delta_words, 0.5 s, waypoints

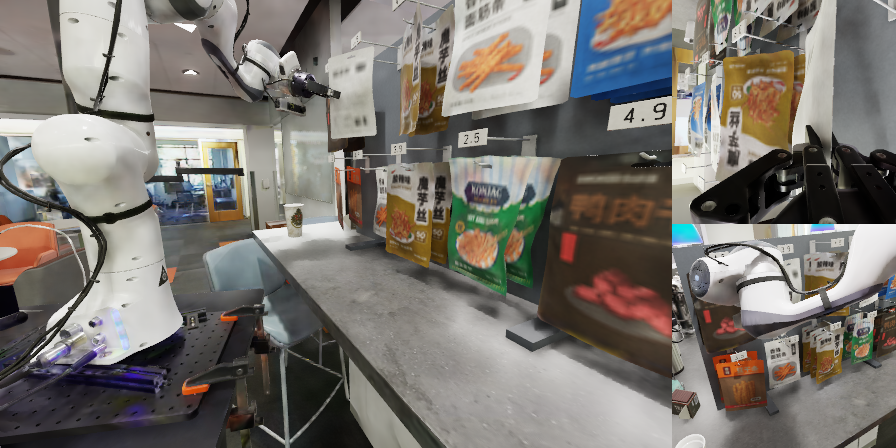R 13 -234 904, 79 38 -48, 52 1 86, 7. Camera 291, -1 19 98, 100 3 0

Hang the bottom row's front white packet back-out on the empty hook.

R right 8 up 4 away 2 cw 1 tipright 1 close 1
